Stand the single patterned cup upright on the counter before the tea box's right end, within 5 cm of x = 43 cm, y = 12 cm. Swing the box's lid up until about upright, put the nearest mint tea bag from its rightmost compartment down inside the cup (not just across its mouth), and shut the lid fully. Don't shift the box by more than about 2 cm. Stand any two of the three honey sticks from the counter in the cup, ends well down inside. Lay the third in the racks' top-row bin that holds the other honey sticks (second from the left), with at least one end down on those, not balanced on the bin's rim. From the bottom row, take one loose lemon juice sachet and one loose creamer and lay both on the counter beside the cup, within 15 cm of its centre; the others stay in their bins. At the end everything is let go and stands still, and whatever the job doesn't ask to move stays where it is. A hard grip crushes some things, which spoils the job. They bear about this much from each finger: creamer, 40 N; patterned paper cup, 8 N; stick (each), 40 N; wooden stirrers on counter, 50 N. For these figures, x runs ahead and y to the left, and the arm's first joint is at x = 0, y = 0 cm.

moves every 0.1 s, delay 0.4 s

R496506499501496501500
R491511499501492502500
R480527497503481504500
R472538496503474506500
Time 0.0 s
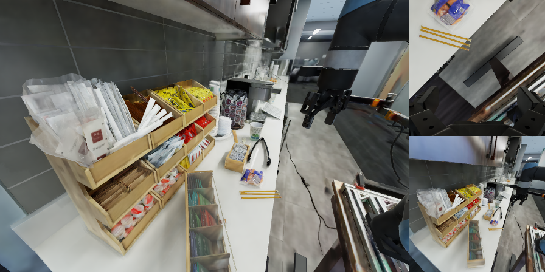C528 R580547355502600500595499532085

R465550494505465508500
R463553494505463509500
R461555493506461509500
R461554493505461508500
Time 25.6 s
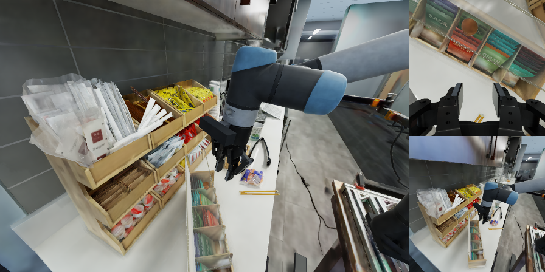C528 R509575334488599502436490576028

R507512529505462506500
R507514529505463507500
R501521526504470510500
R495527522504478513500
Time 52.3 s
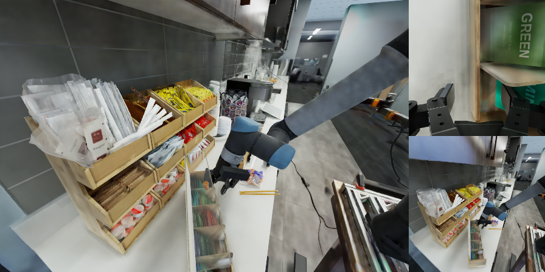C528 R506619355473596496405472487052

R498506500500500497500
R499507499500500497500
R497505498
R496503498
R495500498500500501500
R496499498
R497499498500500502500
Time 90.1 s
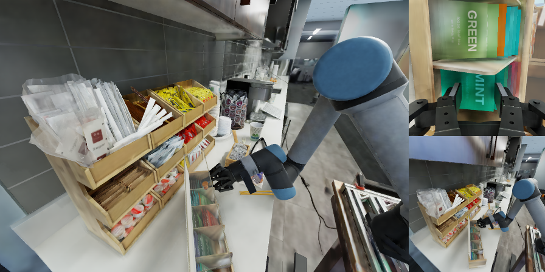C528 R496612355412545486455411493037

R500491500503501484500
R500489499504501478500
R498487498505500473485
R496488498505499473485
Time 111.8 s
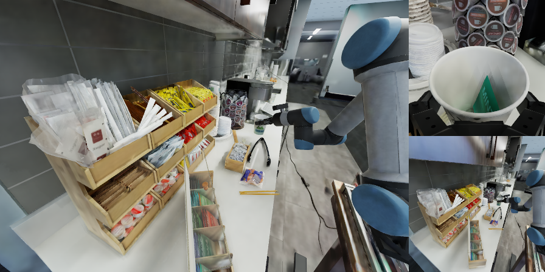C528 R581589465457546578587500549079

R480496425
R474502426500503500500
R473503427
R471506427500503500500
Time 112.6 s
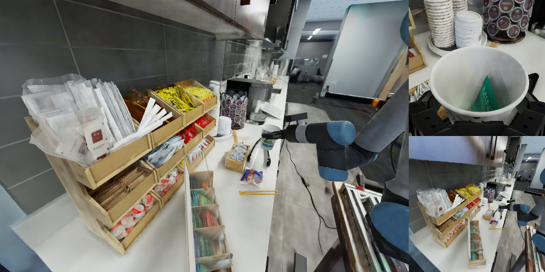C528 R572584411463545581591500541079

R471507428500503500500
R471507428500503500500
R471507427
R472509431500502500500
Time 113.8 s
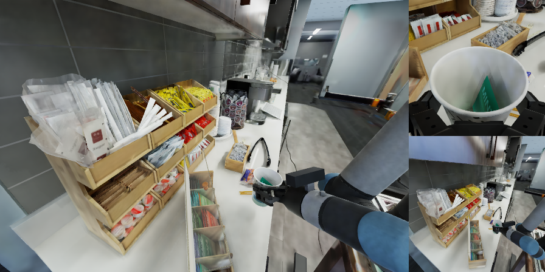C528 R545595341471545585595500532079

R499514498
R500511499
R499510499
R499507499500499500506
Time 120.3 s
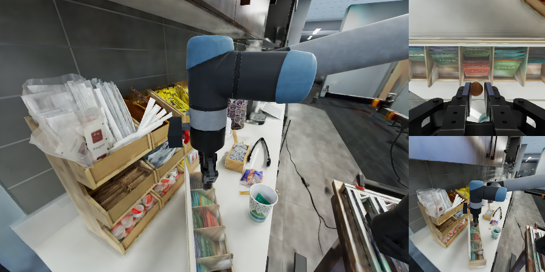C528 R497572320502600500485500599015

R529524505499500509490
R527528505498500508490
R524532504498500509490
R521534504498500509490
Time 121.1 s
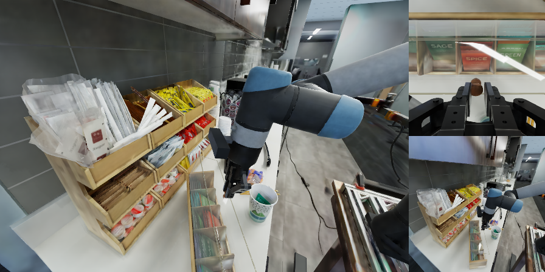C528 R512584323483599498485499599015

R502540502498500509490
R499540501498500509490
R496535501498501507490
R496531500499500506490
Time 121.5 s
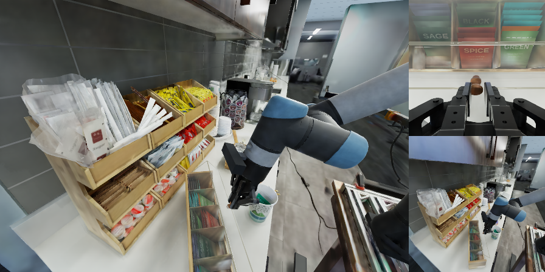C528 R516596323472596497485499599015

R496523500499500504490
R497519500499500503490
R499511500
R502507500
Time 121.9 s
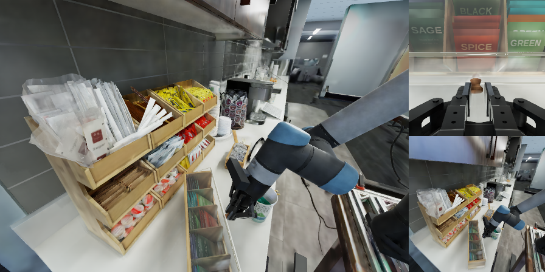C528 R515608324461592495485499599015

R503504501
R503504501
R502503501
R502503500
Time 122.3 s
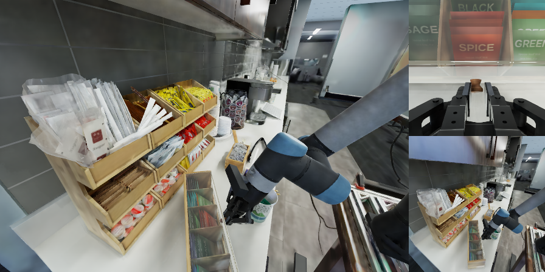C528 R513613323457590494485499599015

R502503500
R501502500
hold
hold
hold
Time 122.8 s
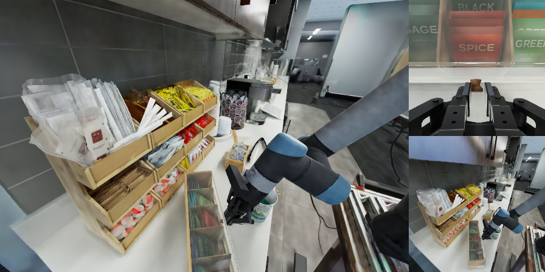C528 R514614323457590494485500599015

hold
R500501500
R500502500
hold
R499502500
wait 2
R499501500
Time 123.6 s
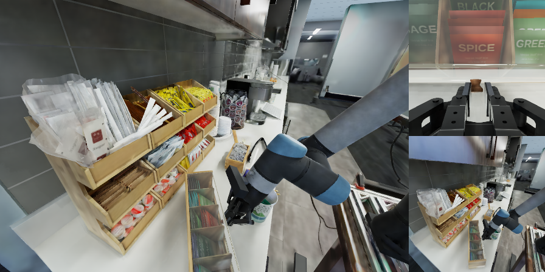C528 R514614323458590494486500599015

hold
hold
R500500500
R500500500
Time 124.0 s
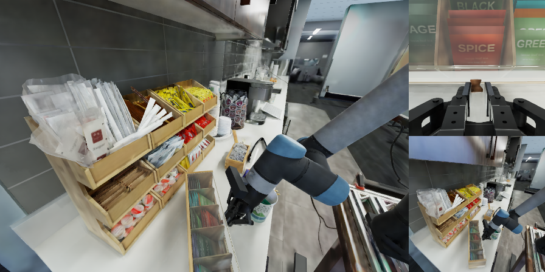C528 R514615324458590494486500599015

hold
R501498500
R500498500
R500498500500500500519
R499498500500500500519
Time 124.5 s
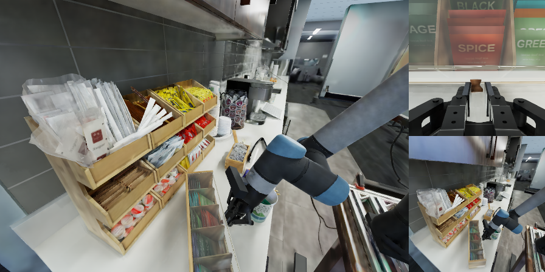C528 R514615324458590494486500599015

R499498500500500500519
R499498500500500500511
hold
hold
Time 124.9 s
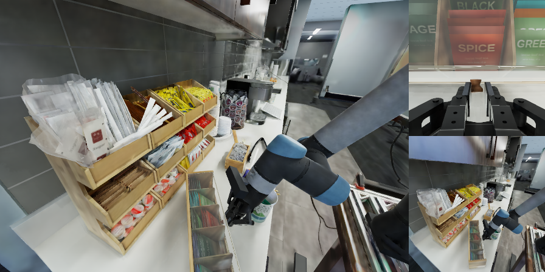C528 R514615324458591494486500599019

hold
hold
hold
hold
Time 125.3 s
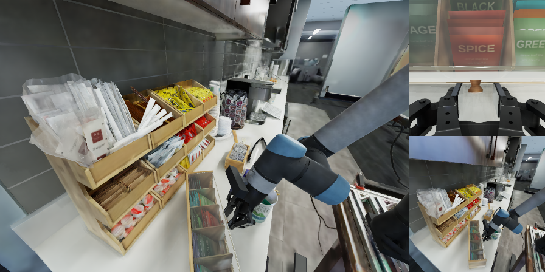C528 R514615324458591494486500599034

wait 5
R504493500
R507486501
R509471500
R509461498
R501452495500501501512
R494451493500503502512
R469464494500509506500
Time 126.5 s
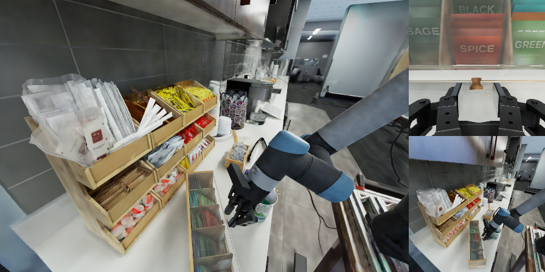C528 R515611323458591494486500599034

R452478496500514510492
R431496498499520515491
R424503499499523516492
R418509500499525517500
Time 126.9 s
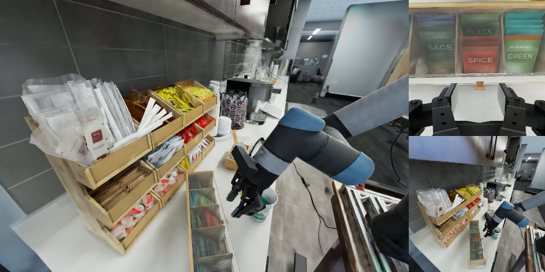C528 R515595322456590495488500599045

R418509501500525517500
R426510501500523516500
R432509500499521514500
R453508500499514509500
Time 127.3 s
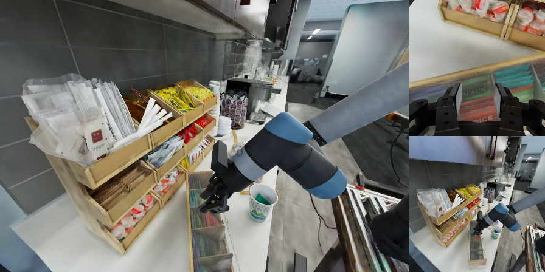C528 R491592321441581507513501599037

R468506500499509506500
R487505500500504502500
R494504500
R500504500
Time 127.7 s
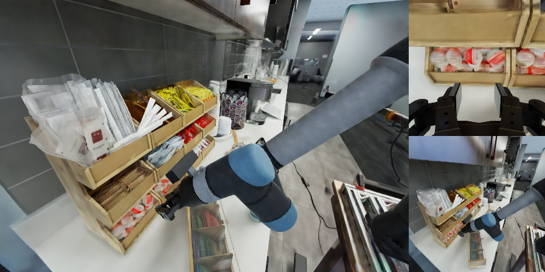C528 R464594321431568525540506592037

R500504500
R500504500
R501504500
R501503500
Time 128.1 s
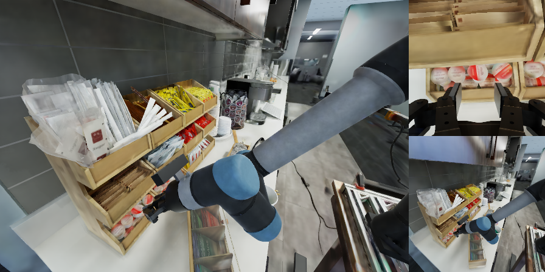C528 R458594321430566529545508589037

hold
hold
hold
hold
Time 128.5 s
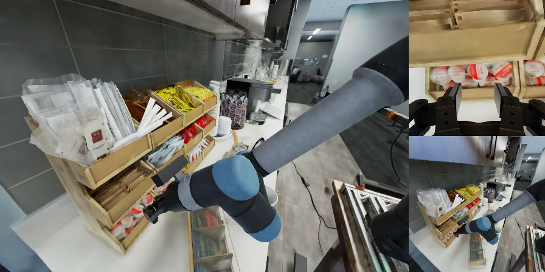C528 R459595321430566529545508589037

R495505502
R491510504
R483518507
R480523510
R477525511
R479524511500500499500
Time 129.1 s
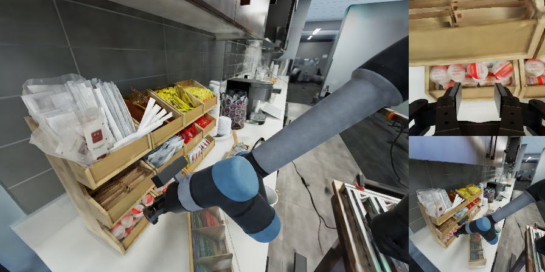C528 R458596321431566529545508589037

R482518510
R485515509
R487509508
R488506507
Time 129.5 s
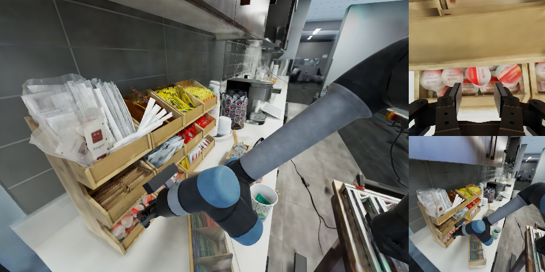C528 R451604324431566529545508589037

R489502507
R491502506
R494501505
R497501503
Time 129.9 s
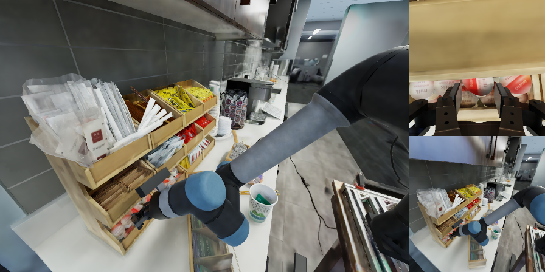C528 R445609326431567529545508589037

R499500503500500500463
R499500503500500500463
R499500502500500500463
R500500502500500500476
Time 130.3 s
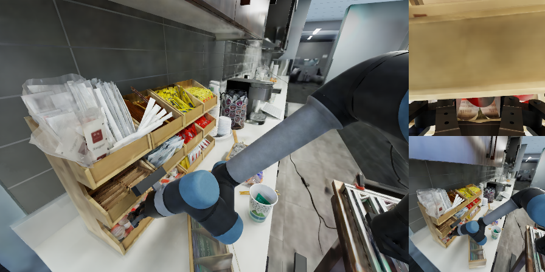C528 R443610327431566529545508589037

R500500502500500500475
R500500501500500500475
hold
hold
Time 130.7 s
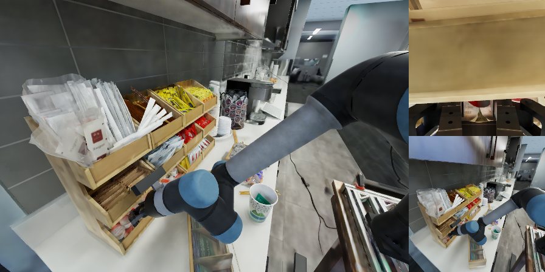C528 R442610327431566529545508589025

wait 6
R503497499
R506493498500500501490
R510489496501500503490
R511485494502500504490
R516479492503500506490
R519474490503500507490
R528467486502500505490
R533461482500500501490
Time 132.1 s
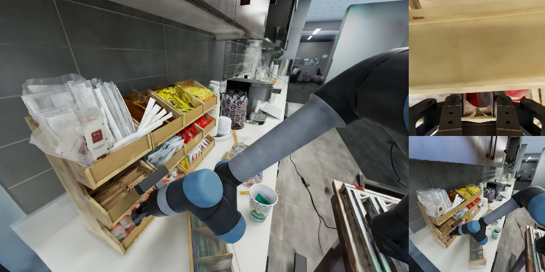C528 R445608327430565529545508589025

R547456479498502497490
R556455478497504496490
R570468481497510496490
R575482485497515496490
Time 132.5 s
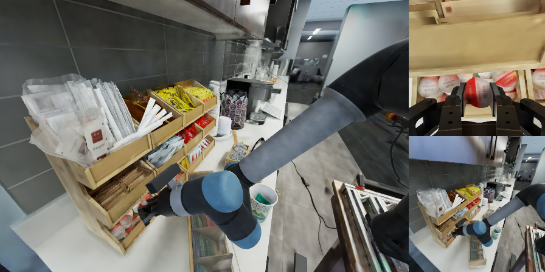C528 R453600324427560531545508589025

R580495488497520496490
R580497489496521497490
R580499489496521497490
R580500490496520497490
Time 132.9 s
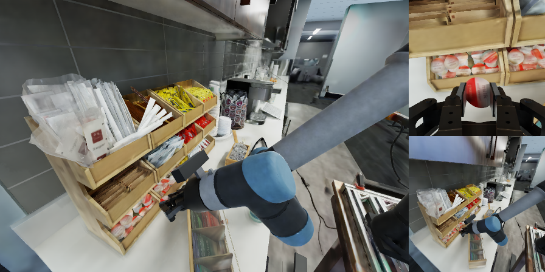C528 R474588318433565535552508585025

R572512492497517498490
R564523495498514499490
R545540499499509499490
R532547502499505500490
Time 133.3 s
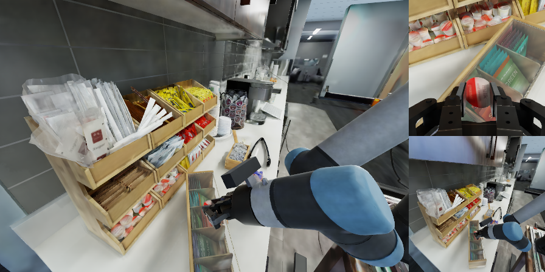C528 R503588315448571548573508568025

R519550504
R516548504
R510535503
R506525501
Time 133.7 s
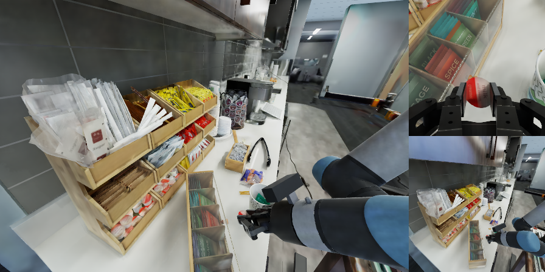C528 R524598314458573554583508555025

R502514500
R501513500
R501507500500500500515
R500503500500500500515
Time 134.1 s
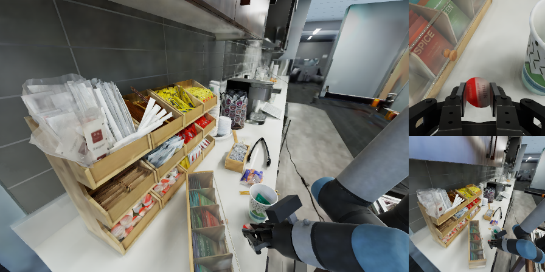C528 R529613315458573554584508554025

R500500499500500500515
R500499499500500500510
hold
hold
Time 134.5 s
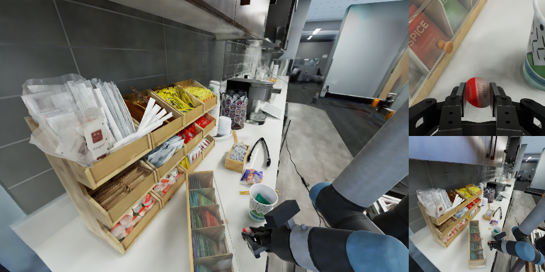C528 R529618316458573554584508554027

hold
hold
hold
hold
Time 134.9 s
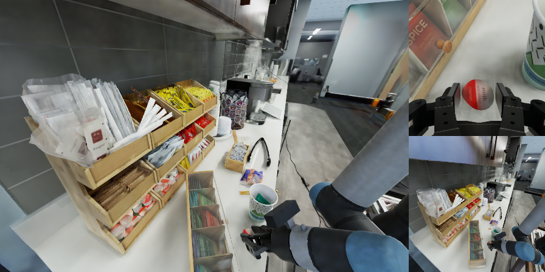C528 R530618316459573554584508554040

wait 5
R500493500
R500486500
R499472501
R498465503
R493453509
R489448515
R494452524499494498500
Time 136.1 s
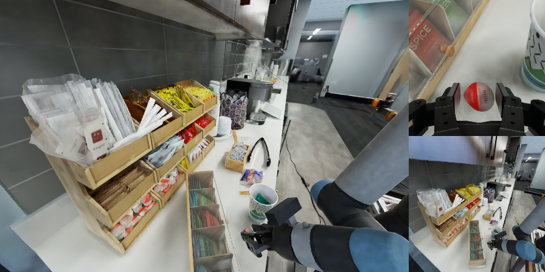C528 R530614315458573554584508554040

R503461529499489496500
R523480539497478491500
R537491544497471487500
R549503549496465484500
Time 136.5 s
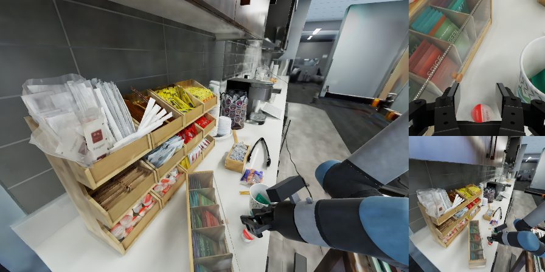C528 R527598319458573554583508554040

R549504549496464484500
R551507549495463484500
R551506549495463484500
R549506546495466485500
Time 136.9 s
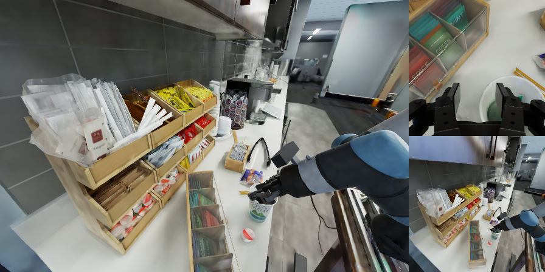C528 R536590332454580538565501576040

R545505543496468487500
R533504532497477491500
R522502522498484494500
R509501510499494497500
